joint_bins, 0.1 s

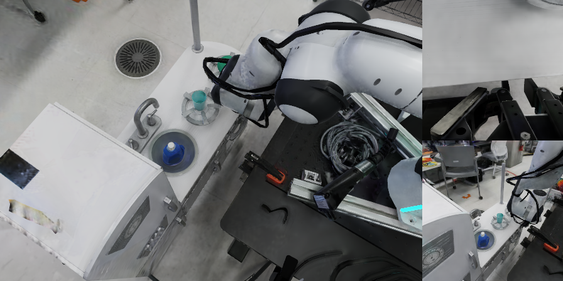R joints 9 89 -12 -87 90 180 96, 473 -155 -35, 10 -18 -98, 4 -98 19, 24. Camera 283 408 1081, 20 -29 -94, -82 -57 0

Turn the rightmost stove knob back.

130 124 127 121 124 126 139 87
